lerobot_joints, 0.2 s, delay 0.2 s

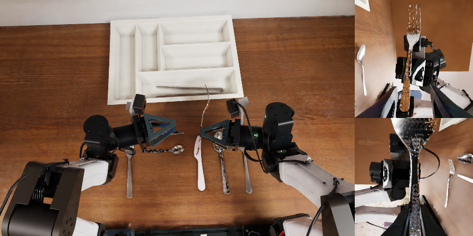R joints 9 80 25 32 -69 59, 259 -47 176, 17 98 -14, 10 -16 -98, 12. L joints -11 92 23 69 68 -86, 276 38 187, 19 -98 0, -2 -1 100, 37. Camera 18 28 898, 37 -1 -93, -3 -100 0
{"right_j1.pos": 9.0, "right_j2.pos": 80.2, "right_j3.pos": 24.5, "right_j4.pos": 31.6, "right_j5.pos": -69.2, "right_j6.pos": 58.8, "right_grip.pos": 13, "left_j1.pos": -11.5, "left_j2.pos": 92.1, "left_j3.pos": 22.7, "left_j4.pos": 69.0, "left_j5.pos": 68.0, "left_j6.pos": -85.7, "left_grip.pos": 40}

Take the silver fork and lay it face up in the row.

{"right_j1.pos": 13.7, "right_j2.pos": 85.1, "right_j3.pos": 19.8, "right_j4.pos": 53.6, "right_j5.pos": -66.7, "right_j6.pos": 78.7, "right_grip.pos": 0, "left_j1.pos": -10.7, "left_j2.pos": 93.1, "left_j3.pos": 22.0, "left_j4.pos": 69.2, "left_j5.pos": 68.9, "left_j6.pos": -86.2, "left_grip.pos": 39}
